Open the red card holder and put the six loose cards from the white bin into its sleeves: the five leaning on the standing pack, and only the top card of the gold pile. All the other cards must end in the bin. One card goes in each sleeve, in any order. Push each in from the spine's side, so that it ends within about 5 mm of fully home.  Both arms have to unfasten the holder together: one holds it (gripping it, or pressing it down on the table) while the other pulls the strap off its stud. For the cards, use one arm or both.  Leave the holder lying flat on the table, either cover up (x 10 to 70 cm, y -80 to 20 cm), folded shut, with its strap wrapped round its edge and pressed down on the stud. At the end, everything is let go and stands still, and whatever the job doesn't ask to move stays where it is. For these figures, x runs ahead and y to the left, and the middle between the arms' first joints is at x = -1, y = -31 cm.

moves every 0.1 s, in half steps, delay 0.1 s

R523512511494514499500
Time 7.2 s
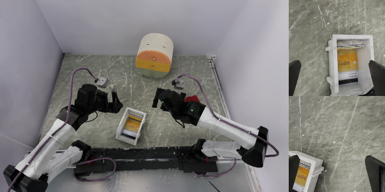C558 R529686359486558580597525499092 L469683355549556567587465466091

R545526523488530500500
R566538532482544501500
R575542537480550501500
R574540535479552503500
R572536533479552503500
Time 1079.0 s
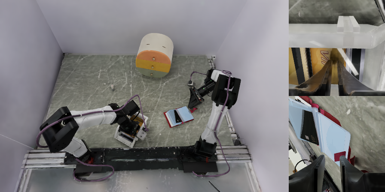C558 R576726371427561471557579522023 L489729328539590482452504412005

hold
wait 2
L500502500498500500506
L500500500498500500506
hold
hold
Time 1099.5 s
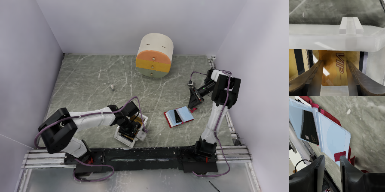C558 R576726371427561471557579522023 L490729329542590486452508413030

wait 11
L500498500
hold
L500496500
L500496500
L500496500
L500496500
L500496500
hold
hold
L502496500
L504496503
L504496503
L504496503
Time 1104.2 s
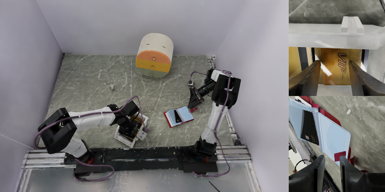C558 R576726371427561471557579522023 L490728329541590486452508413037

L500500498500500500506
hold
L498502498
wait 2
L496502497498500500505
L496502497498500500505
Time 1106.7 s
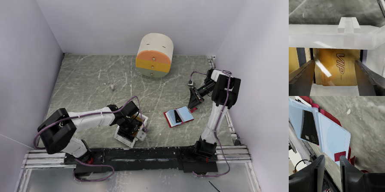C558 R576726371427561471557579522023 L490728328542590485452508413052

L501502506491500507485
L497506504491502509492
L497506506493502509488
L501504508493502507492
L499506506495502505495
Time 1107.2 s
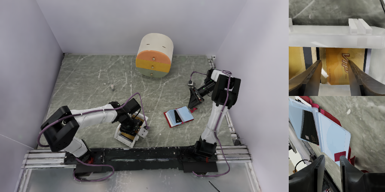C558 R576726371427561471557579522023 L491727330541590483453505412032

L495508503495502505500
L496508501495502505500
L496508499495502505500
L496508499495502505500
L498506502
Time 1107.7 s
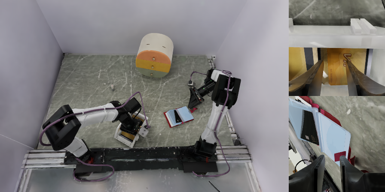C558 R576726371426561471557579522023 L491727330540590481452503412029

L498504502
hold
hold
hold
hold
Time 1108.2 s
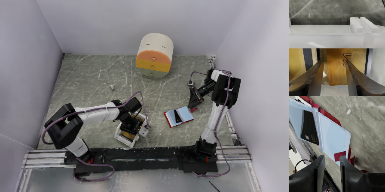C558 R576726371427561471557579522023 L491728330538590480452501413029

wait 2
L500502500
L498506498
L498506498
L498508498
L498510498
L498510498
L498510498
L500510498
L500510498
L498510498
L497508495
L495506495
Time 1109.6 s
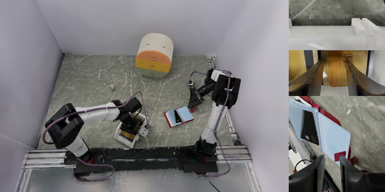C558 R576726371426561471557579522023 L491729330539590480451501413029

L498502498
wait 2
L498502498
L498504498
L498504498
hold
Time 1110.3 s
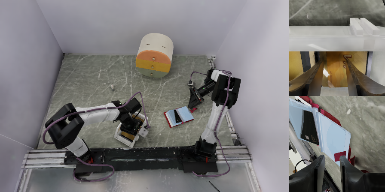C558 R576726371426561471557579522023 L491729330539590480451501413029

hold
hold
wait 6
L500500502502500500508
L500500500502500500508
L498500500500500500507
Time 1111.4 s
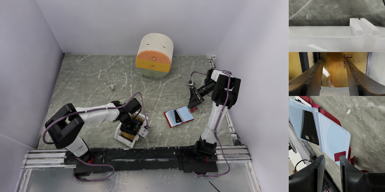C558 R576726371426561471557579522023 L491729330539590480451502413036

hold
hold
hold
L500498500500500500505
L500498500500500500505
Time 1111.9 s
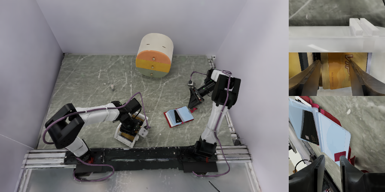C558 R576726371426561471557579522023 L491730330539590480451501413038

hold
hold
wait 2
L500498500500500500505
L500498500500500500505
hold
